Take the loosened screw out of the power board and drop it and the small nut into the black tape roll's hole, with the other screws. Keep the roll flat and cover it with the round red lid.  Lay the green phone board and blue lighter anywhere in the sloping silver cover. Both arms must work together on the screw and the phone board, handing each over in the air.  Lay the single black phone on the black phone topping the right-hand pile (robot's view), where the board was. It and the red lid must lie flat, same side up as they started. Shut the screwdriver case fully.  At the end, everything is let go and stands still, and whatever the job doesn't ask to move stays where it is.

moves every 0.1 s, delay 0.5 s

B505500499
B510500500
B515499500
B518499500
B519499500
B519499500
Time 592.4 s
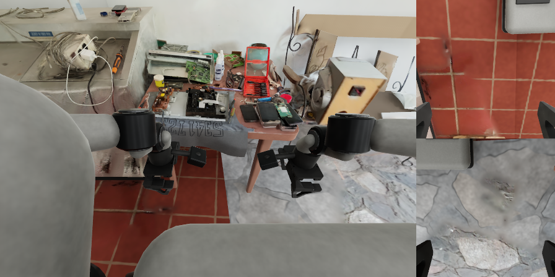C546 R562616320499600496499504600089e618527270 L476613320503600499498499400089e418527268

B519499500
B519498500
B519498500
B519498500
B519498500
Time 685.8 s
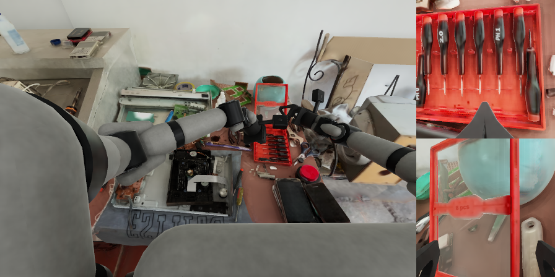C545 R583617404459529587585545525078e605563284 L554625364556582511487521403000e462565301

R491505516 L510522499
R488504516 L509521497
R489504517 L505516499
R490505517 L503513499
R489504515 L502509498
R488504514 L501507496
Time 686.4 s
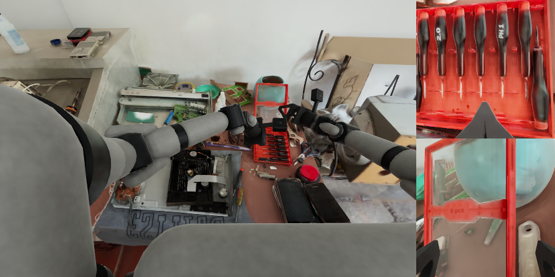C545 R583619407459529587586545525078e603564286 L555630365555583511488521403000e465567301

R489499506500498501500 L501504497
R490495498 L500503497
R493491489502492499500 L500503497
R497493483503486498500 L500503497
R500494475505479494491 L500503497
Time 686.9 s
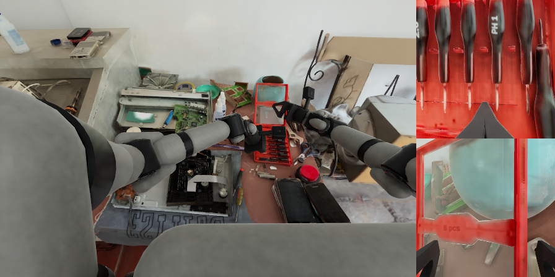C545 R579621415459529586586545526078e594565293 L556637365556582511488521403000e468570300

R500495470506476489491 L500503497
R500497467509476485486 L499503497
R500498467513477484491 L499503497
R500500467520482483485 L500502497
R501505465525486484491 L500502498
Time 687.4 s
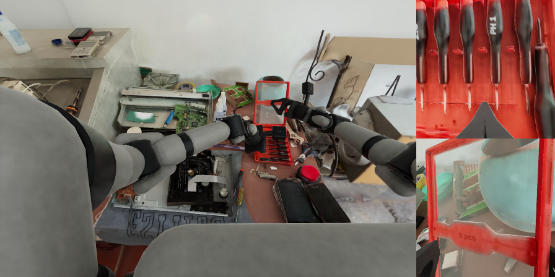C545 R576615412447525581581542540076e596564293 L557637365556582512488522403000e468570300

R499515464529491486491 L500502498
R498519465531495489500 L499502498
R497520471527498493500 L499502498
R497520477523499496500 L499502498
R496512489513500499500 L500502498
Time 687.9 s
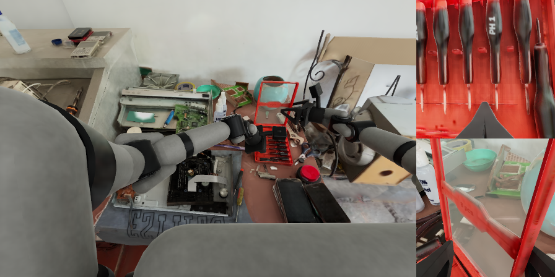C545 R578611399428525565569510572055e604560287 L557637365556582512488522403000e468570300

R494509495 L500502498
R494504498 L500502498
R497501499 L500502498
R498502499 L499502498
R498502498 L499502498
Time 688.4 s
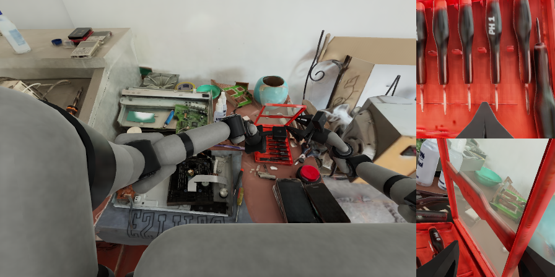C545 R579616385425505566558458570046e602573281 L557637365556582512488522403000e468570300

R497502498 L500502498
L499502498
L499502498
R508499492 L496490498
R518499486 L493478498
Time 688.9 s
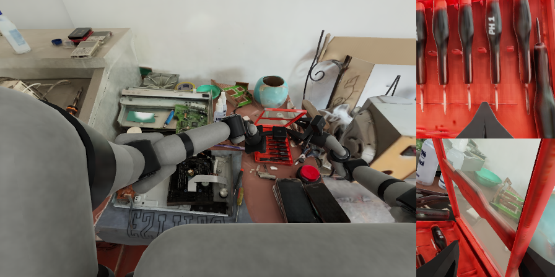C545 R578618384425503567559457568046e601576281 L557637365556582512488522403000e467570300

R524493487496498494494 L480465497500499500514
R524488491491496487494 L473454500501499500507
R518474504486492477485 L454460492501499501519
R516461516483490470488 L440469483501499501514
R511454519482487467482 L429475478501499501527
R508456517482487468489 L427475479501498502519
R494468509482491472487 L432473481502498501525
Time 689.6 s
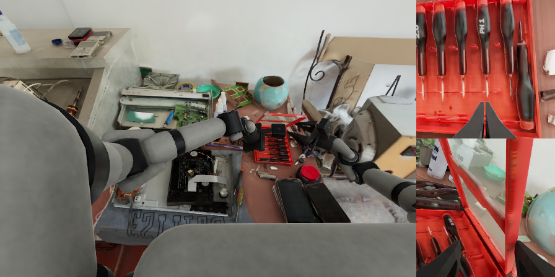C545 R582619378423511562553457573042e605571279 L553630361556582510488520403004e460567299

R481475503484496475494 L440472483502499500517
R461484492485499476493 L453478489502499501516
R452488487485503476500 L465482493502499501509
R457496480492502485495 L485486498502500499505
R469505477499500494500 L496489503
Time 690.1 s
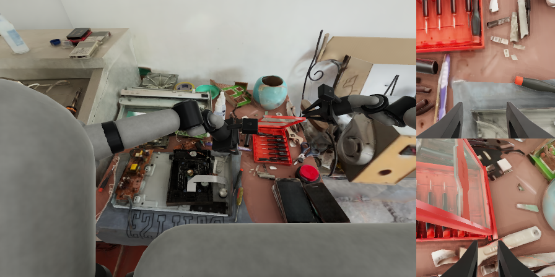C545 R589605383435567535517468593014e612543281 L524616348556583509487519403039e433555288

R490522470 L501492505
R500532467498503500500 L502492505
R501534471 L502492505
R498537473 L502494503
R497540477 L501496502
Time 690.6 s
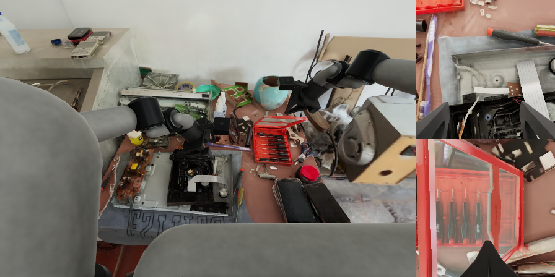C545 R569601376463591517507485599000e609529284 L507610342555583509488519402059e420543276

R497542481 L501497501
R498534488
R499527492
R500517498
R501513499
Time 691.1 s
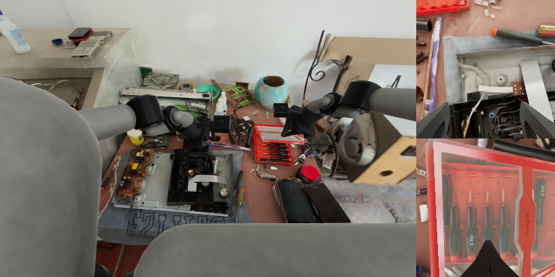C545 R568617362465592517510486598000e612531279 L507609343555583511488520403059e420543276

R501511500
R501511500
R501507501
R501503501
R502503501
